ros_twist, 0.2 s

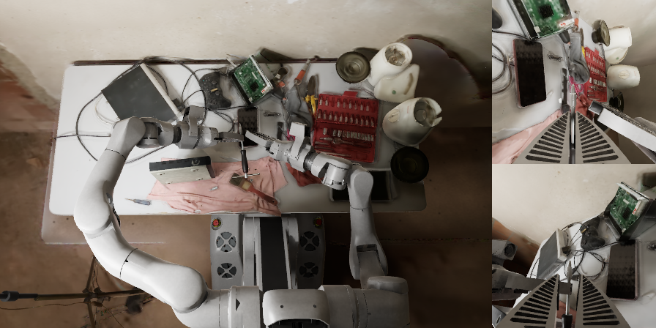R 524 75 181, 51 72 -47, 23 -64 -73, 29. L 520 121 154, 14 -80 -59, -8 -60 80, 5. Camera 96 97 1406, 26 0 -97, 0 -100 0

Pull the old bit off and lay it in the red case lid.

right_twist: {linear: {x: 0.001, y: 0.013, z: -0.002}, angular: {x: 0.01, y: 0.04, z: -0.02}}
right_gripper: {position: 0.029}
left_twist: {linear: {x: -0.006, y: -0.007, z: 0.005}, angular: {x: -0.02, y: -0.01, z: -0.04}}
left_gripper: {position: 0.000}
